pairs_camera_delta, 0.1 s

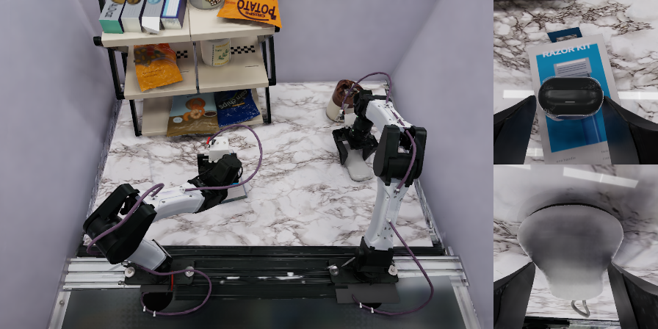R 388 -26 1108, -1 51 86, 97 -19 13, 81. L -91 11 1016, -6 -51 86, 100 -4 4, 69. Camera 959, 1 -50 -86

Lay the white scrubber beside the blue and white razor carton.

R: grip=-41 | L: position x=-1 y=+2 z=+0 rotation rx=-0.3 ry=+0.1 rz=+0.1 grip=-41
